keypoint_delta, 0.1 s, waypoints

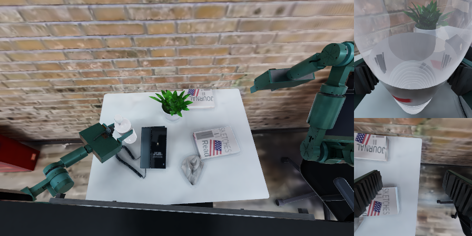R 360 553 437, -5 92 38, 99 0 13, 80. L -229 692 322, 64 34 69, 73 0 -68, 66. Base. Head 3 62. Camera 818, 1 88 47, 100 -1 0

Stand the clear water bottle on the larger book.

R500500500500500499500500500 L501478496494499507506498496 B499500500 E500499
